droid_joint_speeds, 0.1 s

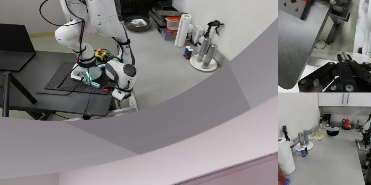R joints -29 18 -7 -154 -4 155 33, 248 -192 18, -27 14 -95, 89 42 -19, 0. Camera 440 -747 795, -7 63 -77, 99 11 0

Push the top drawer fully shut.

[0.01, 0.34, 0.01, 0.09, 0.01, 0.27, 0.03, 1.00]
